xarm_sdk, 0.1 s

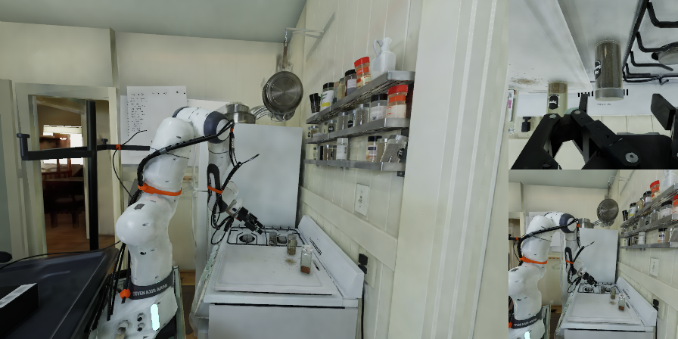R 500 189 105, 71 -42 -56, 51 86 0, 71. Camera 50 -588 506, 44 89 -8, 90 -44 5
arm.set_servo_cartesian([499.6, 188.6, 104.9, 179.9, 55.7, 149.1])
arm.set_gripper_position(700)

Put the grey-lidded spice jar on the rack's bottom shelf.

arm.set_servo_cartesian([527.4, 169.7, 84.4, 179.7, 55.9, 149.2])
arm.set_gripper_position(703)
